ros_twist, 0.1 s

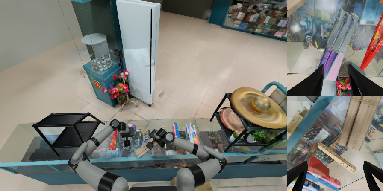R 380 -86 149, 8 -7 -99, 72 69 0, 88. L 442 150 145, 16 2 -99, -6 100 1, 39. Camera -74 32 1166, 68 -2 -73, -4 -100 -1

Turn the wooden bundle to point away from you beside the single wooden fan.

right_twist: {linear: {x: 0.018, y: 0.212, z: -0.089}, angular: {x: 0.05, y: -0.15, z: -0.47}}
right_gripper: {position: 0.090}
left_twist: {linear: {x: -0.036, y: 0.224, z: 0.021}, angular: {x: -0.02, y: -0.01, z: 0.08}}
left_gripper: {position: 0.039}
